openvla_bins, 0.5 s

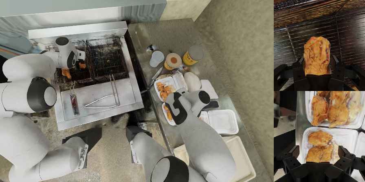R 280 104 883, -16 23 96, 90 -37 24, 85. L -488 -213 984, -17 23 96, 5 97 -23, 53. Camera 965, 15 -23 -96

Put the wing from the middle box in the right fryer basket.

128 128 128 128 128 128 255 128 129 128 129 128 129 199
